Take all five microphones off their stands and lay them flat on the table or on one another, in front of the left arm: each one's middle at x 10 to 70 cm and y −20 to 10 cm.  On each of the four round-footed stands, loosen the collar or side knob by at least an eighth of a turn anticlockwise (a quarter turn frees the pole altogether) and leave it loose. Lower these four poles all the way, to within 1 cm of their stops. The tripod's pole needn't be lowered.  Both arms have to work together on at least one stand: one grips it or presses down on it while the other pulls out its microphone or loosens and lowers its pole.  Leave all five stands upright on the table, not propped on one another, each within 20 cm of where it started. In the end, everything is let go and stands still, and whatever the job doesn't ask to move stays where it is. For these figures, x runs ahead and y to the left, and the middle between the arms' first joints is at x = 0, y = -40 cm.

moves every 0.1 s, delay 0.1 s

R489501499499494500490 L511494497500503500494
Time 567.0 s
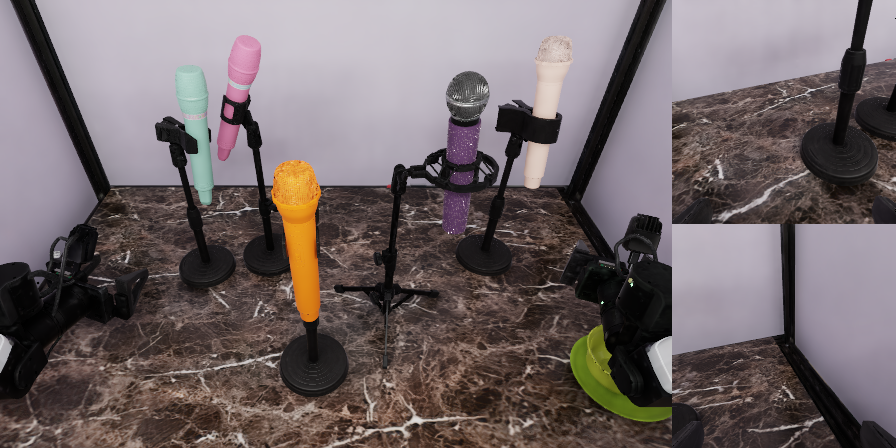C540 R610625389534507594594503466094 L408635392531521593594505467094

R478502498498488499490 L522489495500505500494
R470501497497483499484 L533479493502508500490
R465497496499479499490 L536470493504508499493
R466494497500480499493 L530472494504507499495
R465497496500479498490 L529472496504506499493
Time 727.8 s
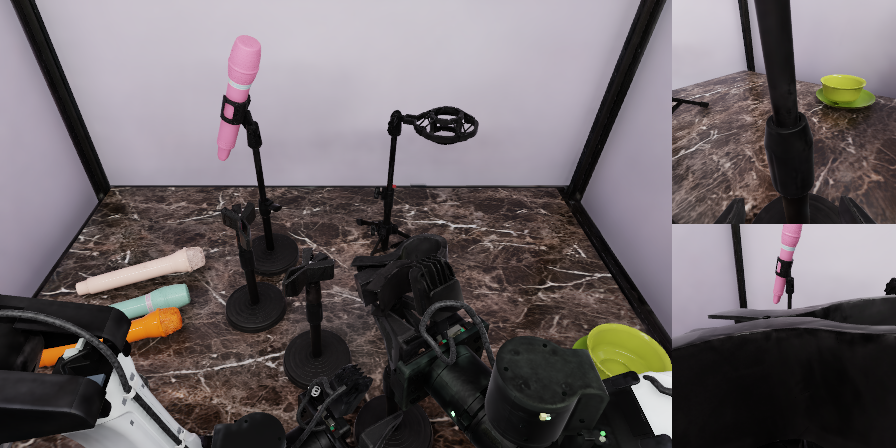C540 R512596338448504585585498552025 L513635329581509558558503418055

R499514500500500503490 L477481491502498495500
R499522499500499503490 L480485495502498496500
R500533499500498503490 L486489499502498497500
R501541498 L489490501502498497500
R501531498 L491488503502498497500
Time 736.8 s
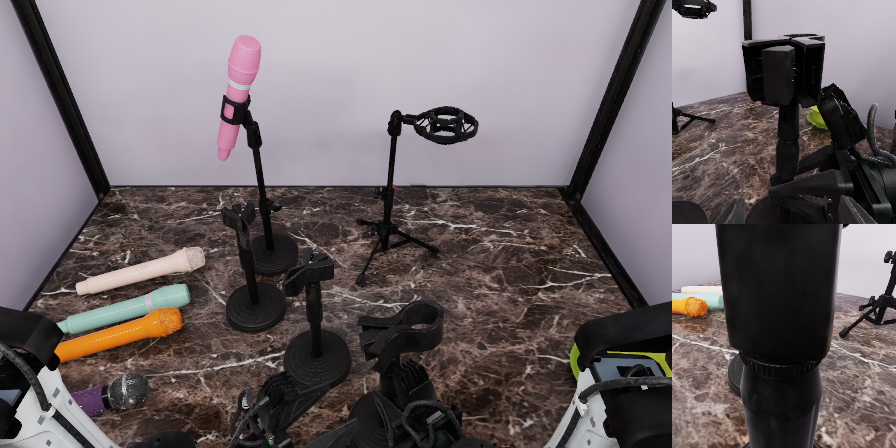C540 R513640337449514585585496552016 L501623323583496556556495417055

R510466527501509513490
R513467534502511514490
R516470538502511514490
R517472539503511513490
R510472528503507513490
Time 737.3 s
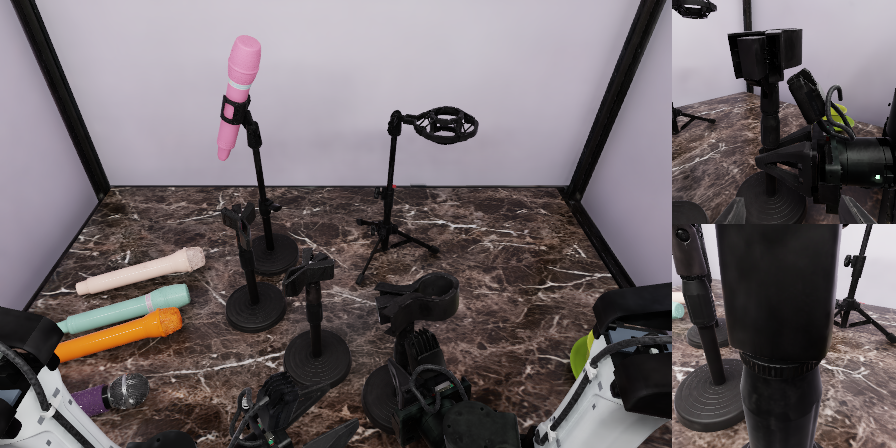C540 R521638351464514592593496537016 L501623323583496556556495417055

R509472528504507513490
R508471530504507514490
R505471527504505514490
R508470532505508514490
R507471533506508513490
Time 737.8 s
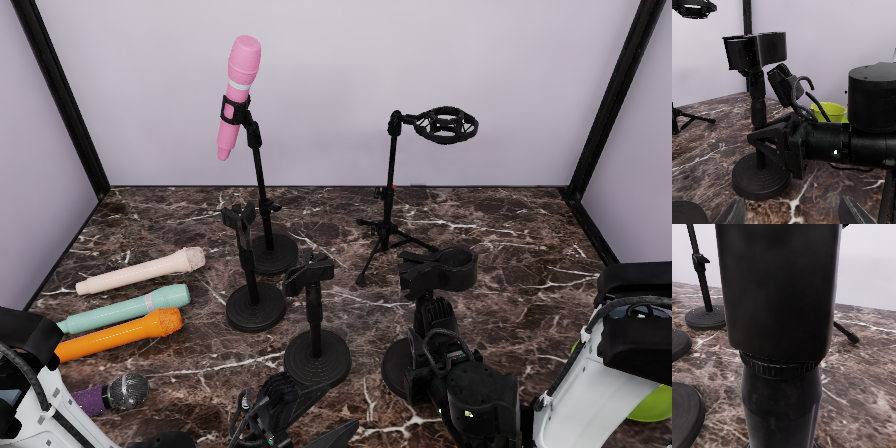C540 R530638363476515596597496524016 L501623323583496556556495417055

R502471528506506513490
R506473532506507512490
R508476533506507511490
R504477529506506510490
R507477533506507510490
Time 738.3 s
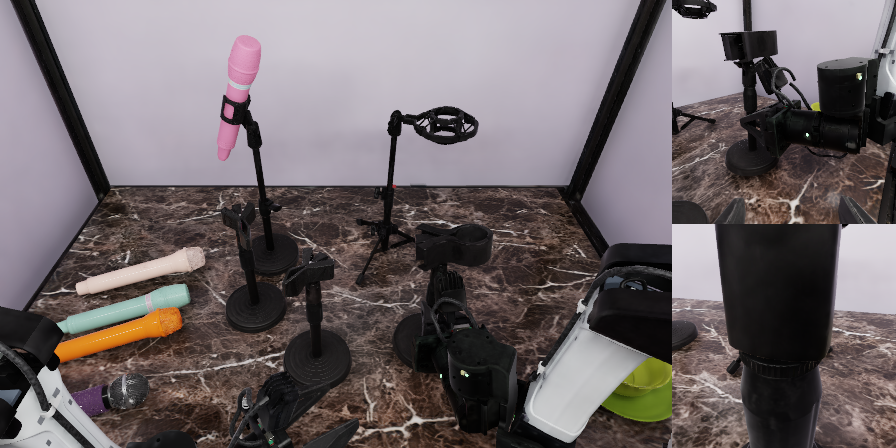C540 R537637375489513599599498511016 L501623323583496556556495417055

R508476534506508509490
R505475530507506510490
R508475534507508510490
R509476535507508509490
R505476530507506509490
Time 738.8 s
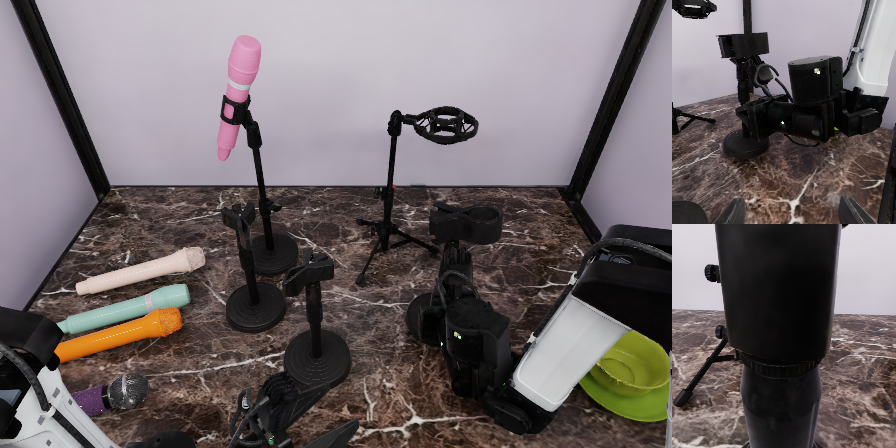C540 R542637385501513599600497500016 L501623323583496556556495417055

R508474533508507509490
R509473534508508509490
R507473534509507509490
R506472532510507510490
R501476521510503510490 L491496506503498505500
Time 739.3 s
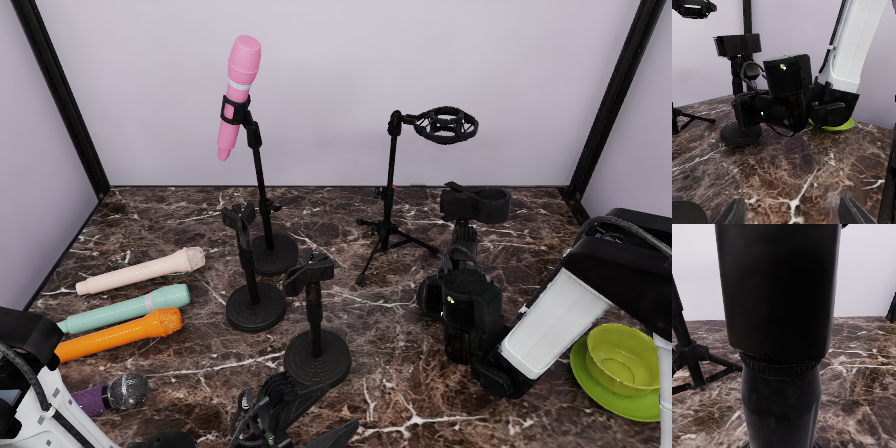C540 R550636398515513598599498485016 L501623323583496556556495417055

R496479514510501509490 L482491512507495509500
R494483508509499508490 L472482518510494511507
R493485506508499508490 L467474521511493510507
R492483506508499508490 L467477524511493511505
R493488505506498506490 L468481525511494511500
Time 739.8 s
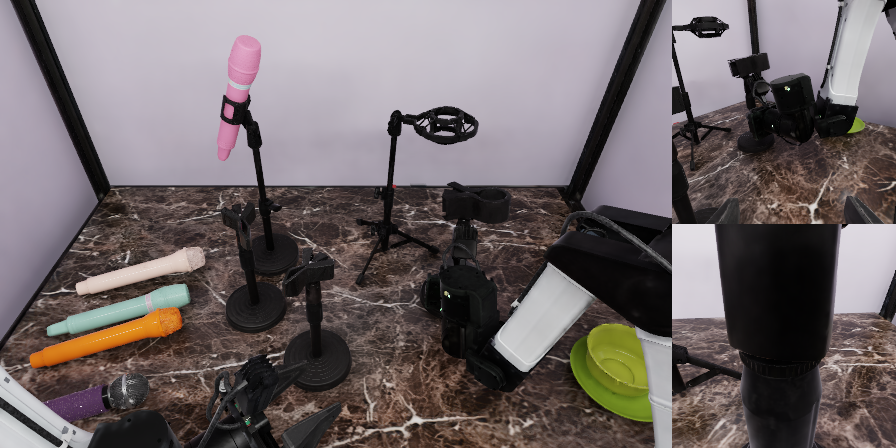C540 R551640400517514598599496483016 L493613327580494559559504420062

R494495504504498504490 L469485524511496511500
R495500502502498502490 L472488523511497511500
R495501502501498502540 L476486523510499509507
R495501501500498501540 L480485524510501508507
R495502501499498500534 L482486524509502508505
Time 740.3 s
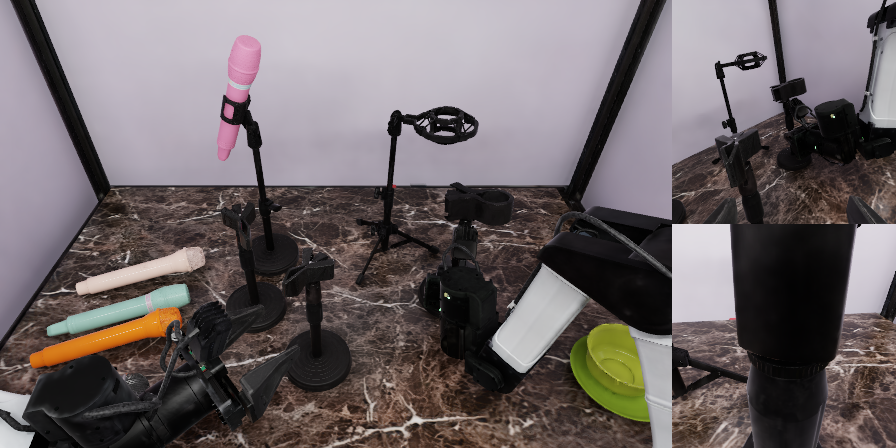C540 R551640400517513598599498483053 L482601337576490564565514425069

R496501500 L484487526507503507500
R497501500 L487488527506504507500
R498501500500499500500 L490488528505504506500
R496500490 L493485530504504505500
R494499480 L495478531504505503500
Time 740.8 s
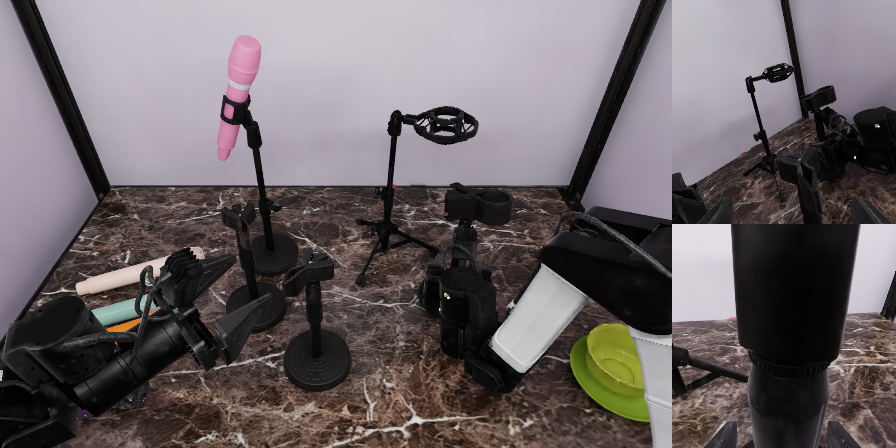C540 R551640400517513598599498483055 L474596350575489565566521428069

R494498472 L495475531504504502500
R484492466500495501500 L495475531503504502500
R473482466502490502500 L495477530502504502500
R468475468503488504500 L495478530502503502500
R463475479502485504500 L495481532501502502500
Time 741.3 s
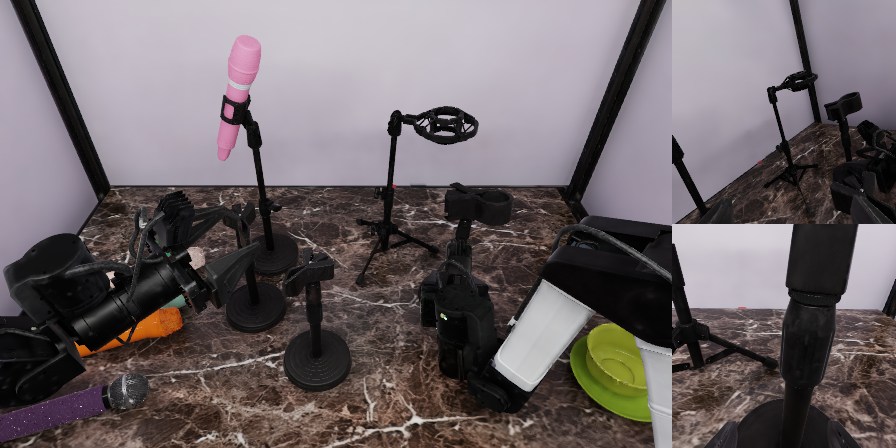C540 R546640391512514598599495488055 L470588363575488565566525429069

R461478490501483503500 L495484533500502503500
R462482498500483501500 L496487531499502503500
R455480505500480501500 L495486530500501502500
R449478509500478502500 L495486529
R447477510501477502500 L494487530500501502500
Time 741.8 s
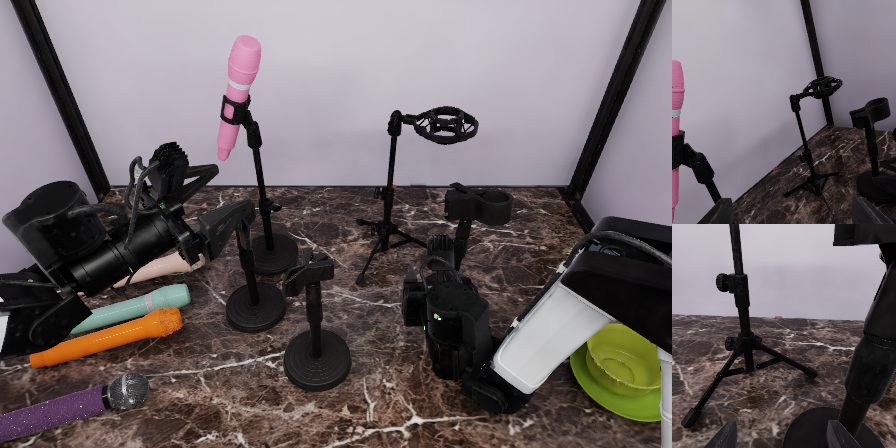C540 R535634390497513599600497503055 L467581376574488566566527430069

R447476513501477502500 L493486531
R447478513501476501500 L494486529501500501500
R447479515500476500500 L494486529
R462488510499482499500 L496491521
R462493509499482498500 L495491521501500501500
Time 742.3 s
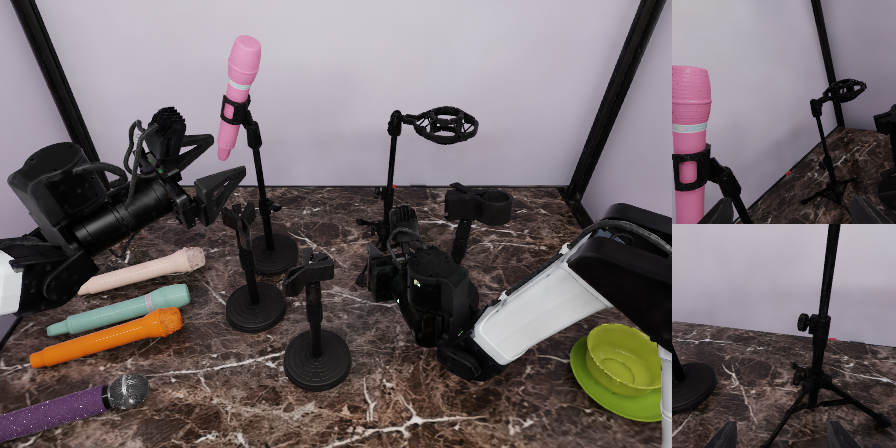C540 R518625396475509596597500525055 L464576387574488567567528431069

R460497509498480498500 L495489522501500502500
R453493514499478498500 L493486527502499502500
R463493510499482499500 L494490522
R462492509499481499500 L494492521
R459494508499480498500 L494493522502500502500
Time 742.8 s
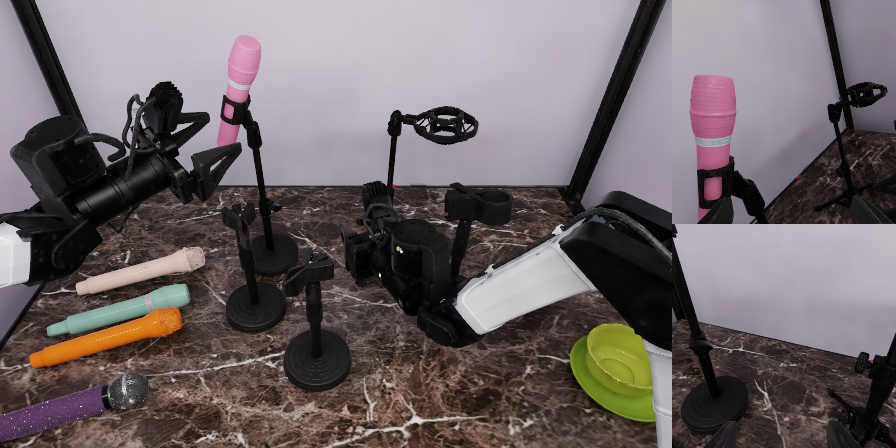C540 R505620403458509590590500543055 L462573394573488567567529432069

R454492512499478499500 L493489527503499502500
R451490513499476499500 L491488529504498502500
R450490511498474498500 L492488529504499503500
R454493506498475498500 L492490525504499503500
R456495504498475498500 L492490526504499503500
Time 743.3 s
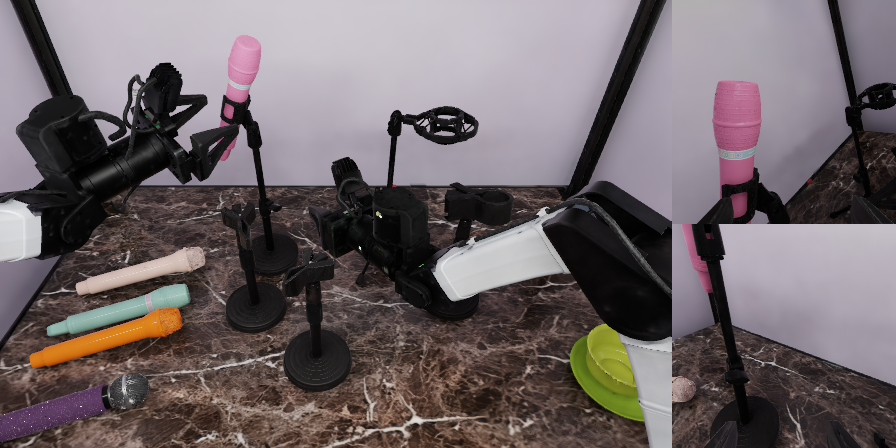C540 R490615411439509579579500561055 L459569403572487568568532434069

R460498501498476498500 L492492523503499503500
R462499501498478498500 L493492523503499503500
R471500498498482498500 L494494518503499503500
R477497498499485499500 L495495516502499502500
R482496498500488500500 L495497515502499502500
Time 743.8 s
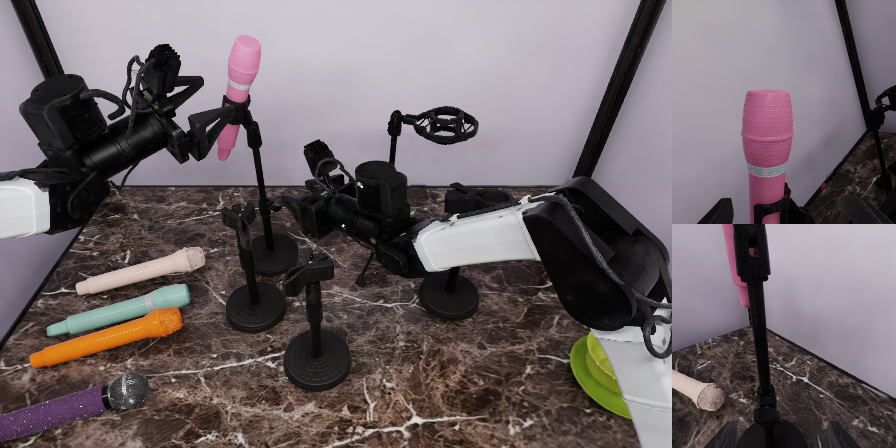C540 R480613415425510566566500575055 L458566409572486568568535435069

R484494501500490501500 L494496515502498502500
R487493501501492501500 L493497515502498502500
R489494500501493501500 L494497514502498502500
R489493500501493502500 L494497513
R489493500501493502500 L494497513
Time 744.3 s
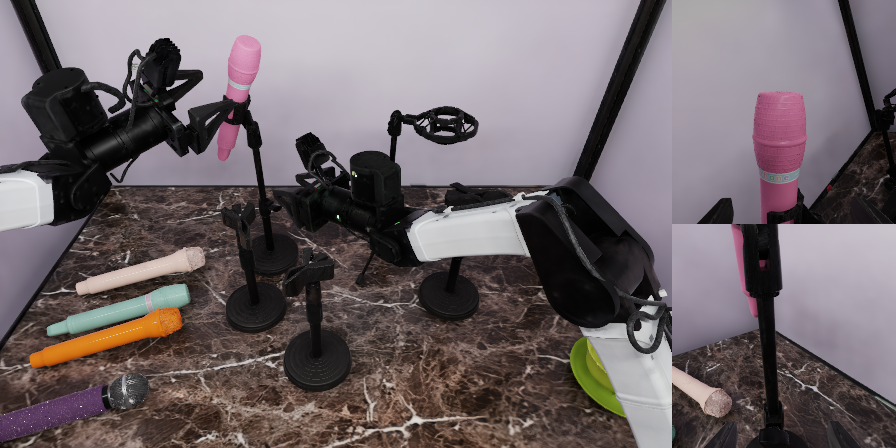C540 R476611417422509562562500579055 L457565412572486568568536436069

R489493501501493502500 L494497513
R491495499500494501500 L495498511
R493496497500495501500 L496499509
R494498495500495501500 L496500508
R494498495500496501500 L496500507
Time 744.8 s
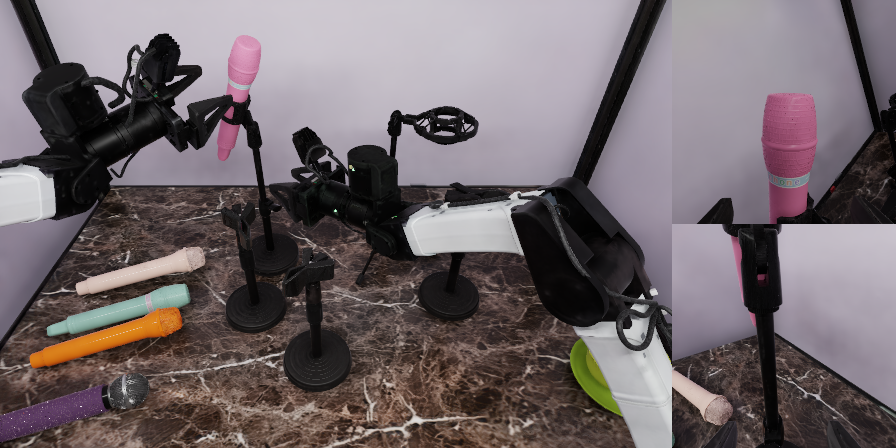C540 R475610419420508560560500580055 L456564414571486568568536436069

R494498495500496501500 L496500508
R495498495500496501500 L497500507
R495498496500496501500 L498500504
R496498496
R497498498
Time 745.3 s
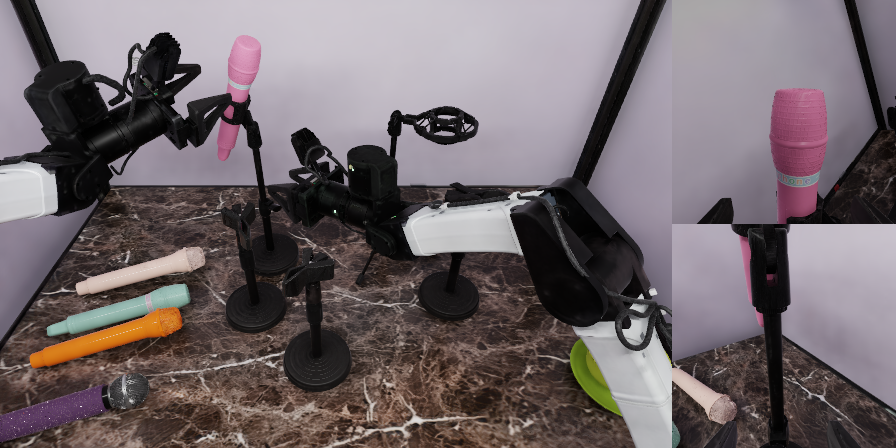C540 R474610418418507557558500582055 L456565416571486569568537437069

hold
hold
hold
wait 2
R495502504499501499500 L504500504501499500500
R489505507 L508501508
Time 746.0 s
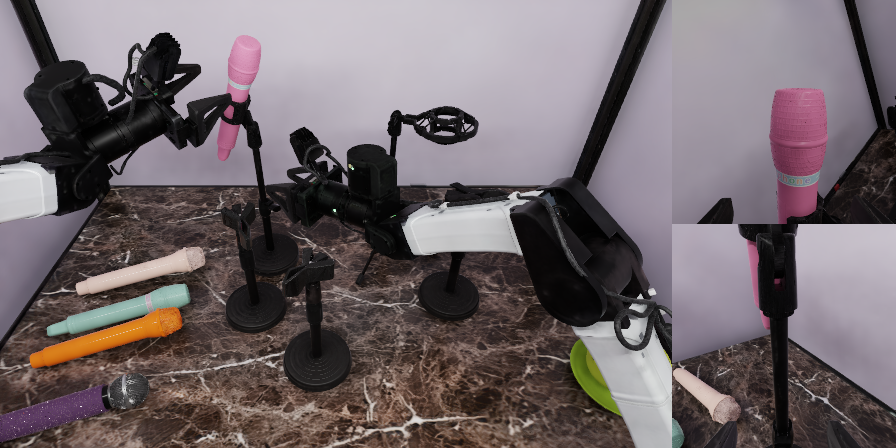C540 R473610417418507557557500582055 L456565416571486569568538437069

R481507512498501498500 L514503514
R477510515497501497500 L520507518
R476510517497501497500 L522507519
R475510514497501497500 L523505518
R477509509498501498500 L519502515
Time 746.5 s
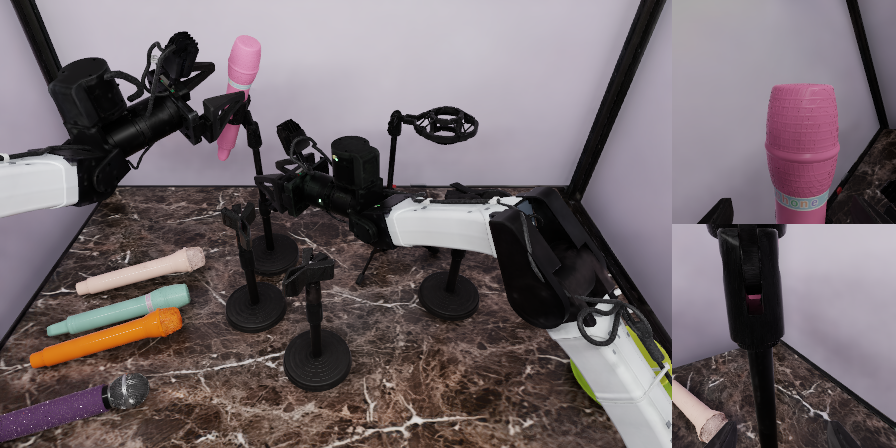C540 R467609425418506557557500582055 L460566422572487569568538437069

R480508506 L515499512
R485506503 L511500508
R490503502499501499500 L509500505
R495502500 L506502503
R497503499 L505503502
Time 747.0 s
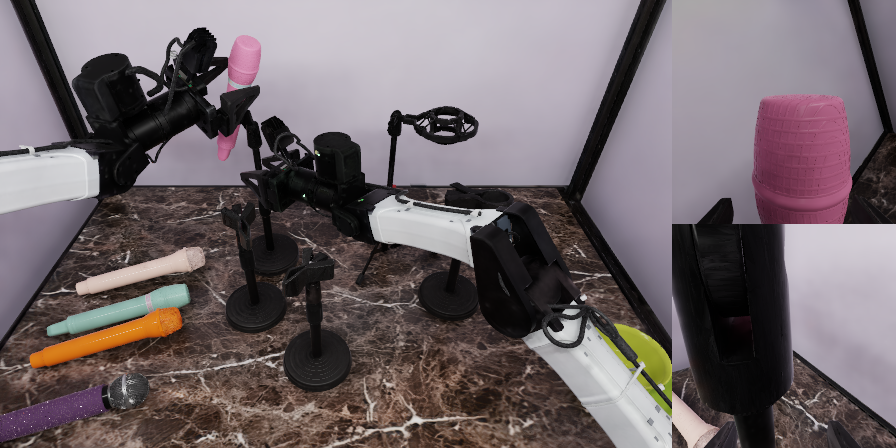C540 R461610428417506556556500583055 L465566425571485569568539438069

R497503498499502499460 L504504502499499500460
R497503498499502499460 L504504502499499500460
R497503498499502499460 L504504501499499500460
R500502501500502499483 L503504501499500499461
R502502502499502500490 L502504501499500499461
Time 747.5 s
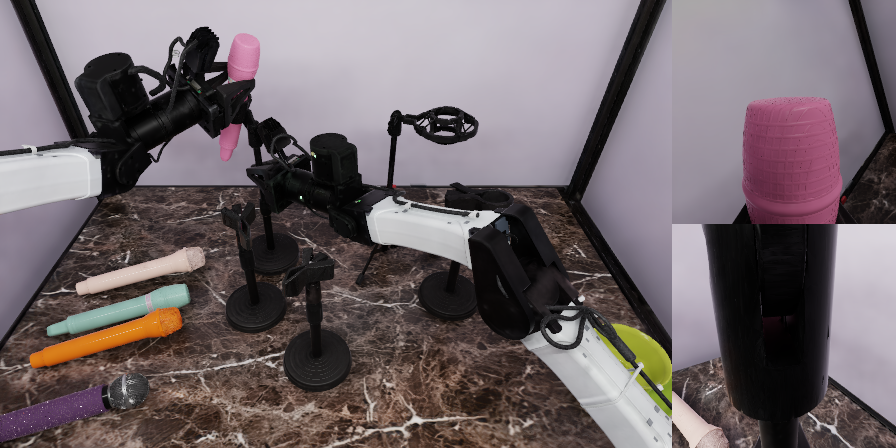C540 R460610427418507556556499583011 L465565426571485569568539438039

R501502502499501500490 L502504501499500499461
R501502502499501500490 L502504501
R501515501497501497490 L503492496502501499490
R500527500494500495490 L504481492505502498490
R501536499492500493490 L504468489507503497490
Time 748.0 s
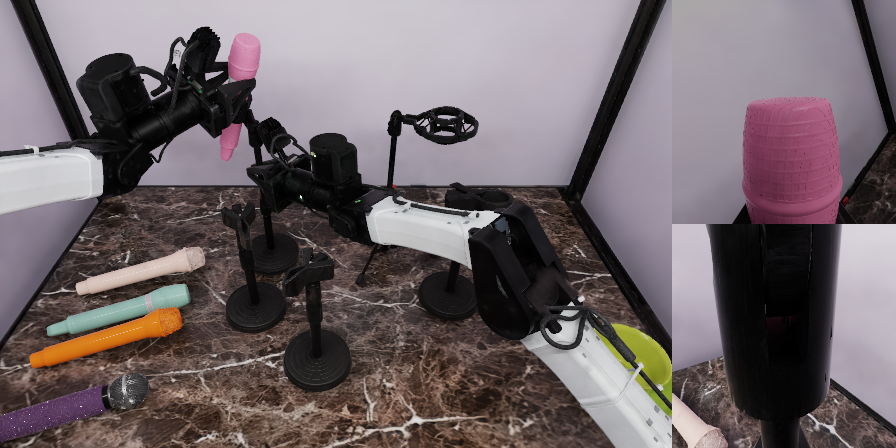C540 R460610427418507557557499582011 L465565426570485570569539439039

R501545499491500491490 L505456485509504497490
R501546498490500491490 L509445482508504497490
R500547498490499490490 L512433479509503496490
R500547497491499490490 L511433478510503495490
R499547496491498490490 L514420474511503494490
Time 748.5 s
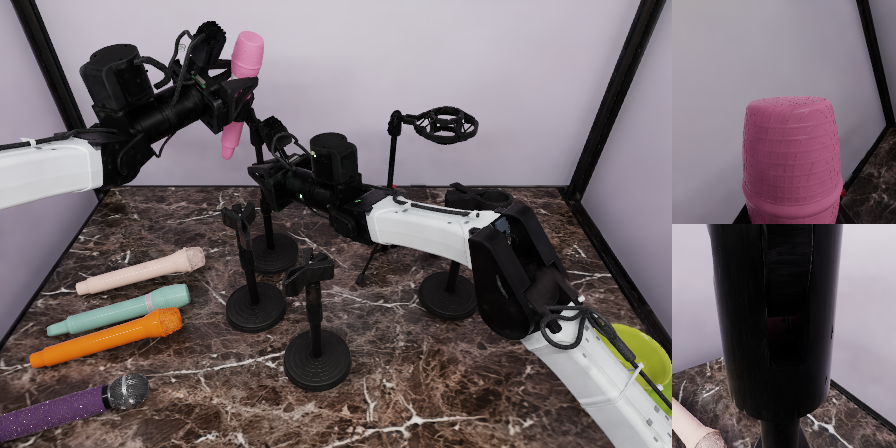C540 R461610428419507558558502581010 L467565428569492572569538438039

R499547495492498490490 L513421472514505492490
R498547495492498490490 L512421471516506491490
R497548493493497489490 L509422469519507489490
R497548493493497489490 L509422468520508489490
R497548493493497489490 L509422468520508489490
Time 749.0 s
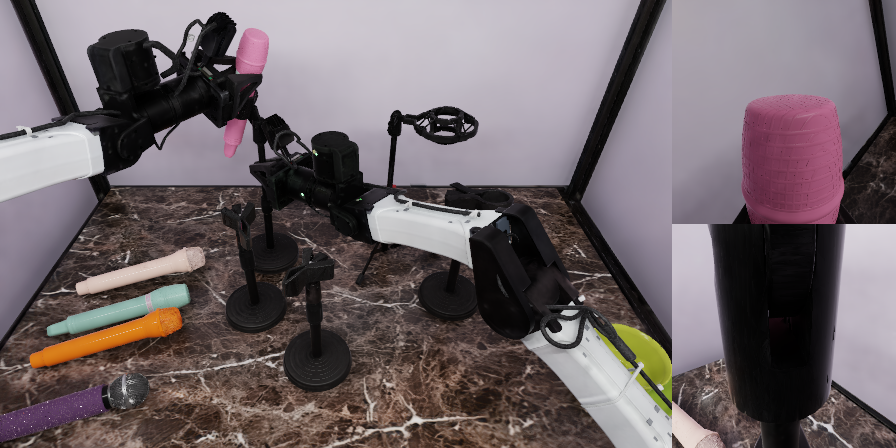C540 R461610429419507559559503581010 L467565429567498574569537438039

R496548493493497489490 L509422468520508489490
R496548493493497489490 L508424468520508489490
R496549493493497488490 L508426469520508489490
R496550492493497488490 L507427469520507489490
R496550492493497488490 L507427470520507489490
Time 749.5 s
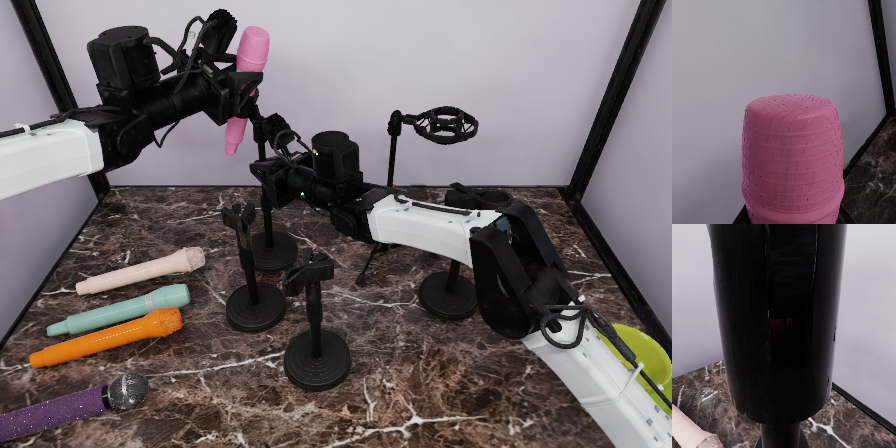C540 R461609429419506559559503581010 L468564428567499574569537438039

R496550492493497488490 L506427470520507489490
R496550492493497488490 L506427470520508489490
R496550492493497488490 L506427470520508489490
R500500500500500500490 L500500500500500500490
hold
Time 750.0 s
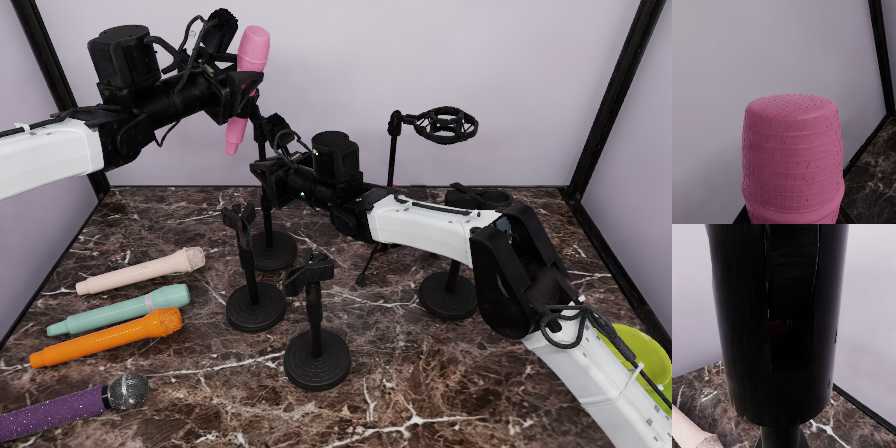C540 R461609429420506559559503580010 L468564428567500574569537438039

hold
R500502500
L500498499
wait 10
R498514497498499497490 L497499498502499499490
R496526494496498494490 L494499497503498499490
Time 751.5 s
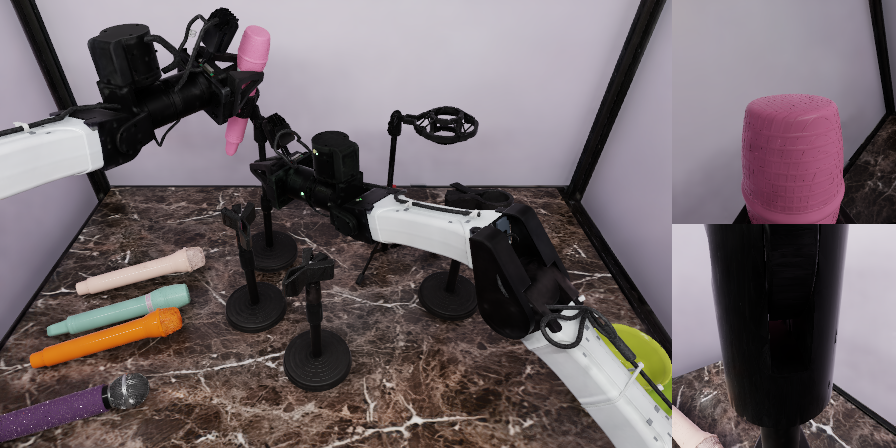C540 R461609429420506559559503580010 L468564428567500574569537438039

R495536492495496491490 L492499496504497499490
R494543489494495489490 L490496495504496499490
R494546488493495489490 L489495495503495500490
R494548488492495489490 L488492495503495500490
R494546488492495490490 L490490496503495501490
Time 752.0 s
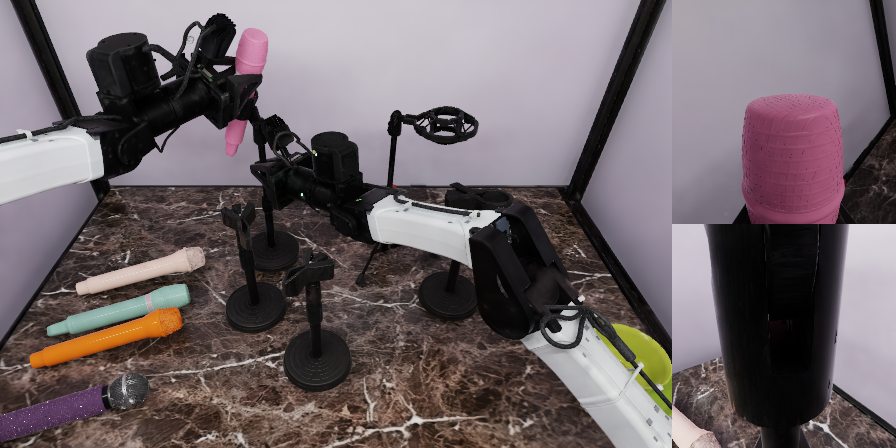C540 R461610429420507560560501580010 L467565428566496575570538440039

R494545489492495490490 L492487496503495502490
R495546489492495490490 L494484496503495503490
R495547489492495490490 L495481495504496503490
R495546489492495490490 L496477495503496502490
R494544489492496490490 L497474494503497502490
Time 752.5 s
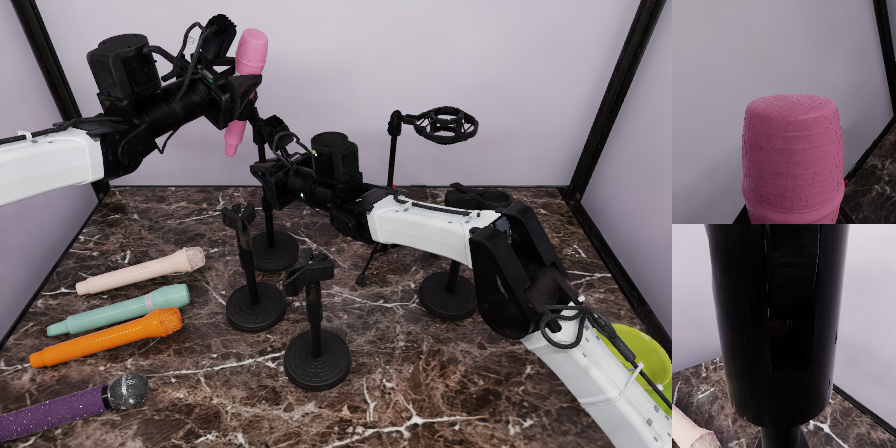C540 R461610429420507559559500580010 L467565428565496576571538441039

R495536490494496492490 L499472493502497501490
R495529491495496494490 L500471492502498500490
R495527491495496494490 L500470491
R495522492496496495490 L500470490503500498490
R495518492497497496490 L501470490503500498490
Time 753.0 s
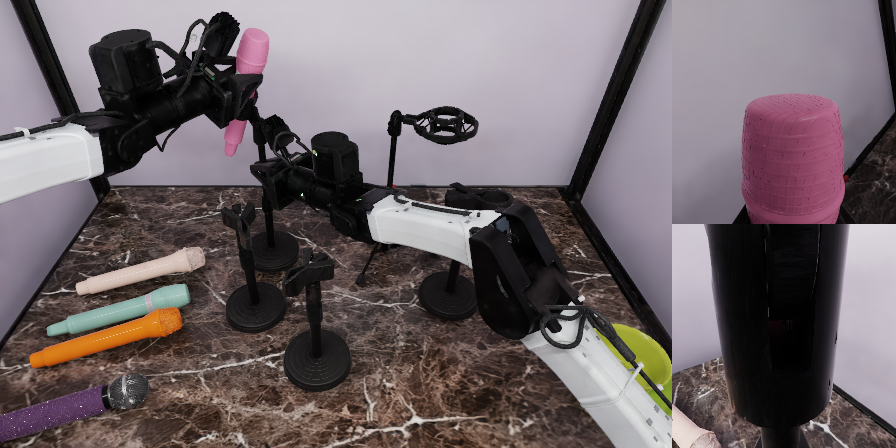C540 R461610429420507559560501580010 L468565428564499577571538441039

R495516492498497496490 L502470489503501497490
R496513493499497497490 L502470489503501497490
R496510493499497498490 L503470489503501497490
R496507493500497498490 L503470488502502497490
R496504493500497499490 L504470488502502497490
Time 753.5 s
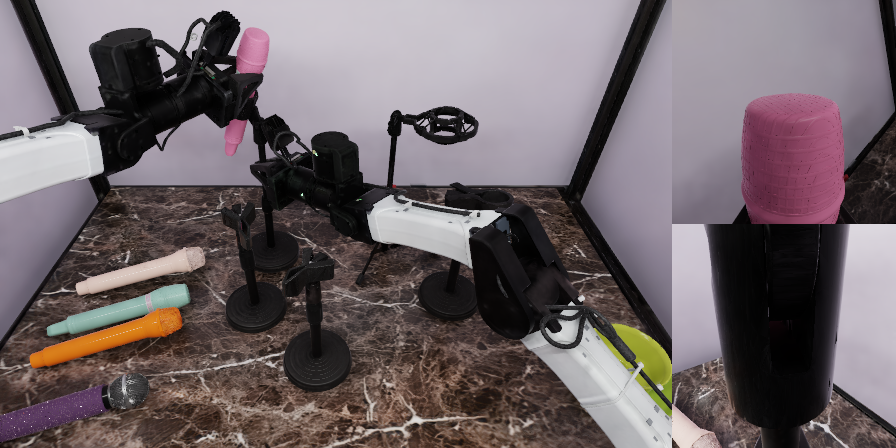C540 R461610429420507559560501580010 L468564428564500577571538441039

R496504493501497499490 L504470488502502496490
R496505493500497498490 L503471488503502496490
R496505493500497498490 L503472488503502496490
R496505493500497498490 L503472488503502496490
R496505493500497498490 L503472488503502496490
R496505493500497498490 L503472488503502496490
R496505493500497498490 L503472488503502496490
R496505493500497498490 L503472488503502496490
R496505493500497498490 L503472488503502496490
R498518496497498496490 L503467488508502497490
R499530498493499493490 L504463487514503497490
R499539497491499491490 L504457485517503498490
R499547495489499489490 L504451483520504499490
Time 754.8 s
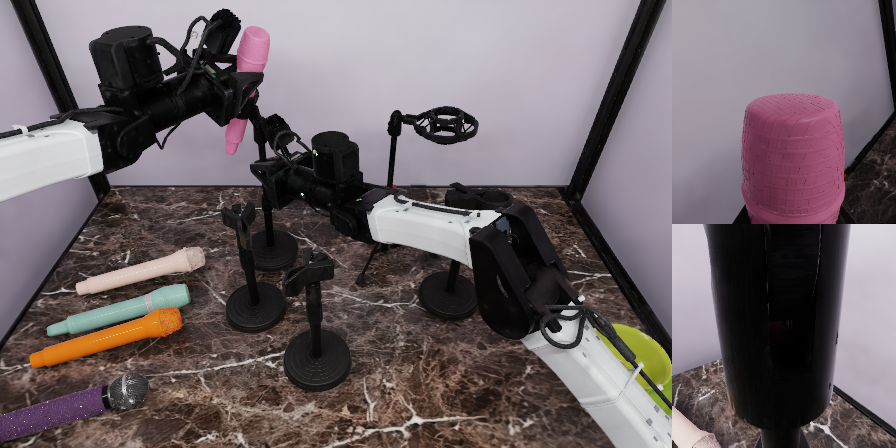C540 R461609429420506560560501580010 L468564428564500577571538441039

R499548495488498489490 L504452483521503501490
R499549494488498489490 L504453483521503502490
R499546494489498490490 L502456485517503498490
R499544494489498491490 L498461488511502495490
R499545494489498491490 L498456486507503492490
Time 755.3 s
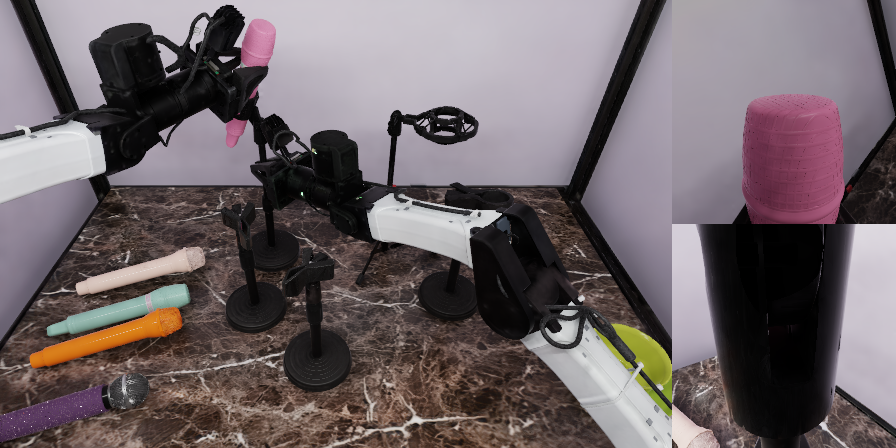C540 R461610429420508560560500580010 L470561426566495575570542442039

R498546493489498491490 L500448484506503489490
R498545493489498491490 L503438481509503491490
R498544493489498491490 L506428477512503494490
R498546492489497491490 L509427477513501500490
R498547492489497491490 L507433481512499504490
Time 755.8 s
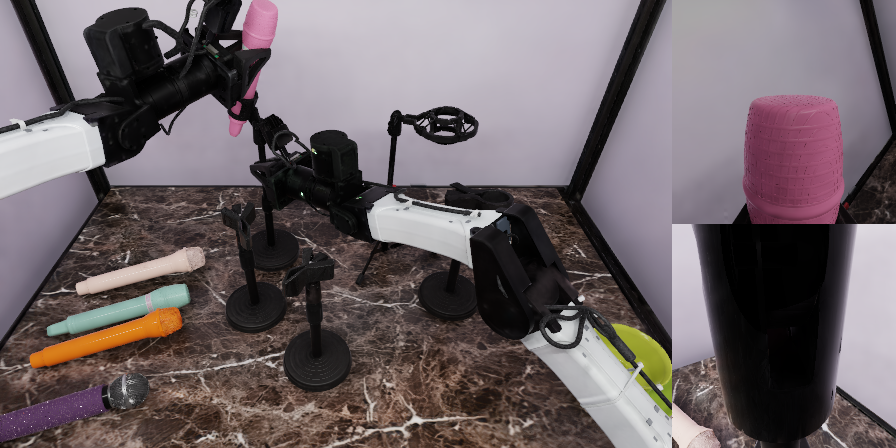C540 R461610429420508559559499581010 L473551423567488573571539441039

R498547492489497492490 L504444488506496505490
R499546492489498492490 L501462498499494506490
R499545492489498492490 L499499516486490508490
R498544492489498492490 L503538535473489512490
R498544492489498492490 L505568550468488515490
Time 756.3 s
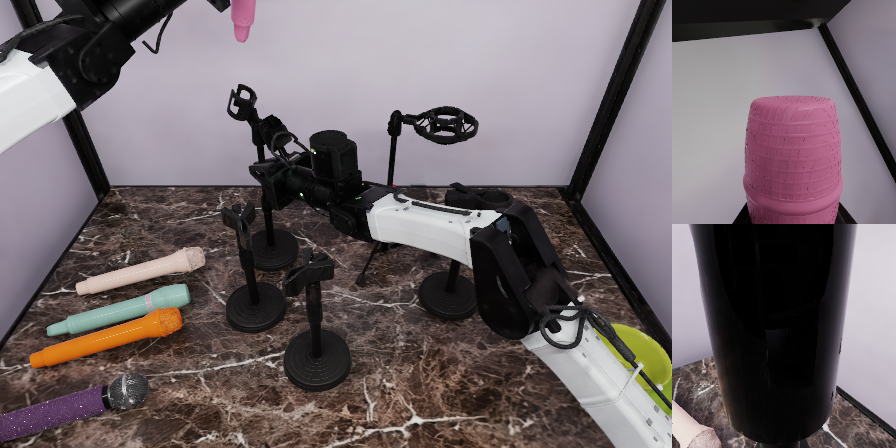C540 R461610429420508559559499581010 L478510406570462561571545446039

R498544492489498492490 L506587559467488517490
R498544492489498492490 L504596561469487518490
R499544492489498492490 L500588556473487516490
R498544492489498492490 L497577550477488514490
R499544492489498492490 L496572546479488514490
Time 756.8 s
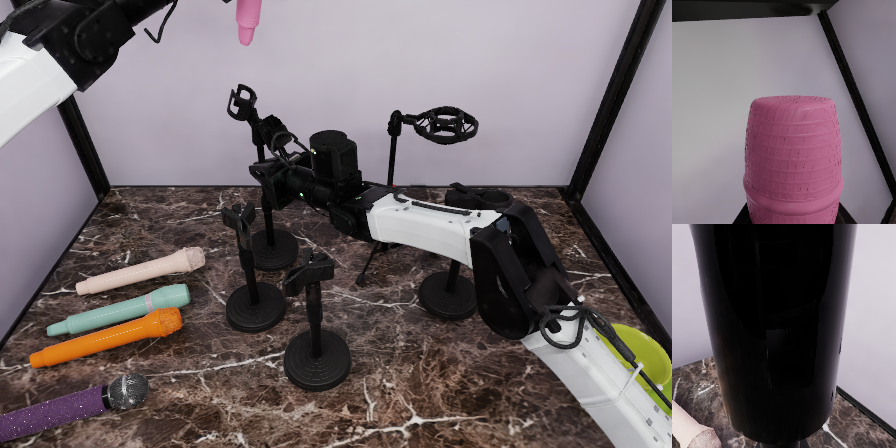C540 R461610429420508559559499581010 L480513408570471565570541442039

R498544492489498492490 L498569542480490513490
R498540493490498493490 L501556535480491513490
R498535493492498494490 L503537524482493512490
R498528494493498496490 L503521509486495510490
R498523494494498497490 L500508495490497508490
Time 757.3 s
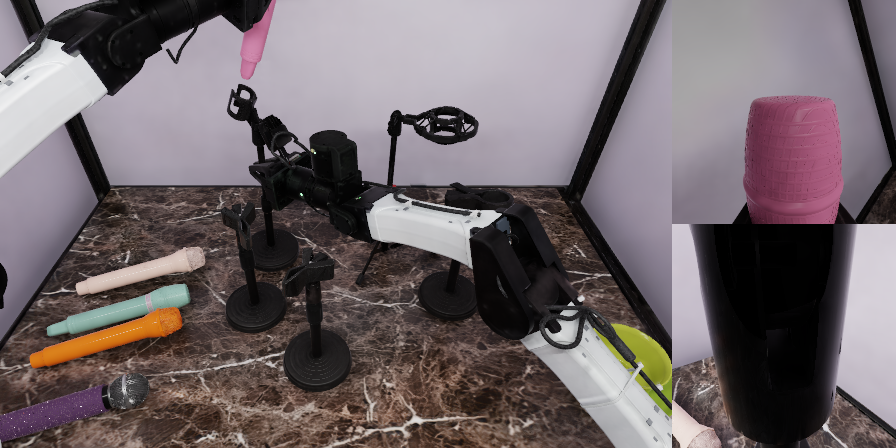C540 R461610429420508559559499581010 L482526421565487575573538443039

R498519494495498498490 L497508489491498508490
R498519494496498498490 L499507489493500507490
R498516494496498499490 L501505489495501506490
R498513495497498499490 L502509492495501506490
R498510495498498500490 L503510492495501506490
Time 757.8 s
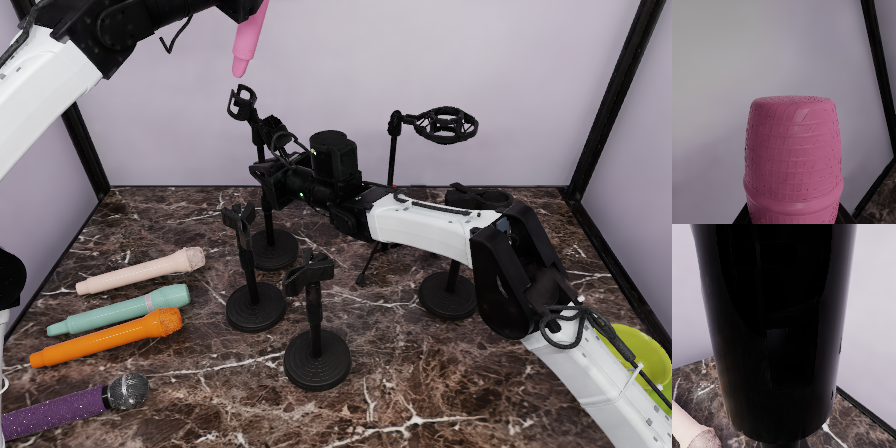C540 R461610429419508559559498581010 L480525420564492577573537443039

R498507495 L502507491496501505490
R498504495499498501490 L503504490497502504490
R498503495 L502504491497502504490
R498503495 L502504491497502504490
R498503495 L502504491497502504490
R498503495 L502503491497502504490
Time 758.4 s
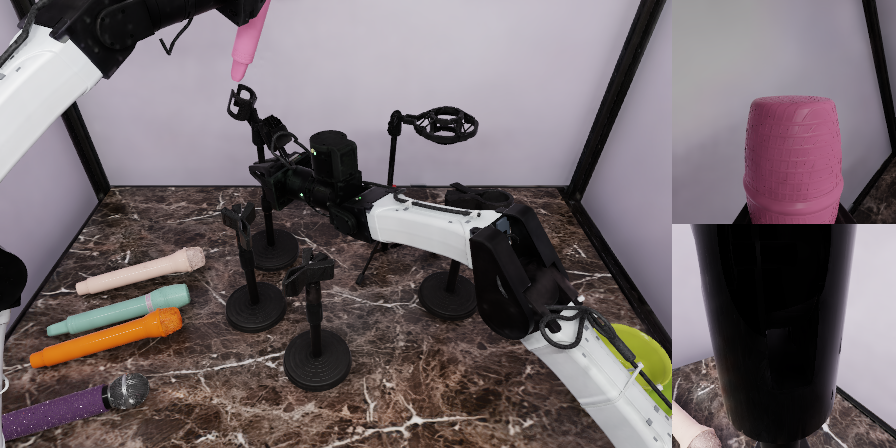C540 R461610429419508559559498581010 L480526420564494577573537443039

R498503495 L502503491498502504490
R498503495 L502502492498502504490
R498503495 L502506495498501503490
R498503495 L501504496498501502490
R498503495 L500502498
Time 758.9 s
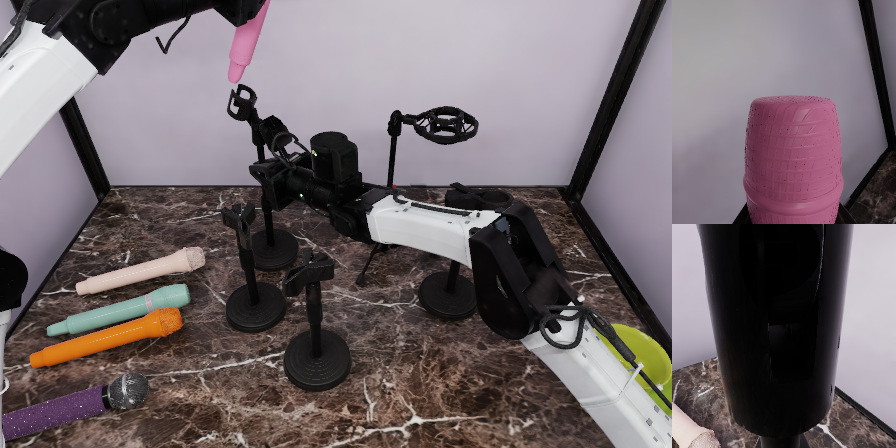C540 R461610429419507559559499581010 L481527418564497577572538441039

R498503495 L500501498
R498503495
R498503495 L499498499
R498503496 L499497499
R498503496 L499497499
